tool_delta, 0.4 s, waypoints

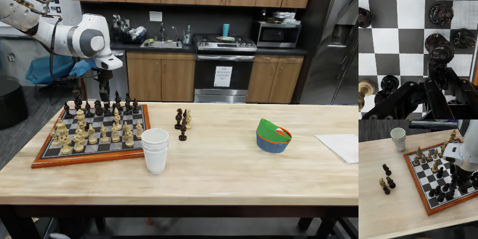R -292 413 840, -1 100 0, -20 0 98, 22. Camera 481, 1 49 87, 100 -3 0

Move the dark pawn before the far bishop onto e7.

R499500489500500500514
